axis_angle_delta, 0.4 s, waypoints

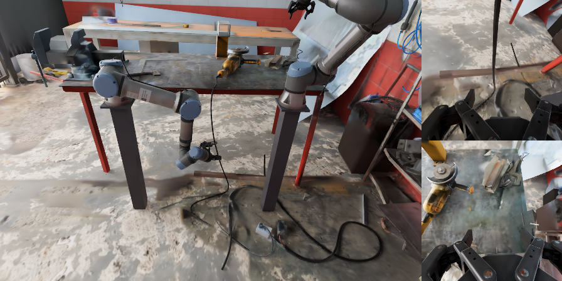R 380 -558 1300, 46 -1 -89, 0 -100 1, 88. L 87 -63 407, 62 -41 -67, -29 -91 30, 87. Camera -1255 0 1493, 82 -2 -57, -1 -100 2

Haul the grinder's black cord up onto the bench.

left position: 9.1 -6.4 -12.9; rotation: -0.57 0.27 0.77 1.2
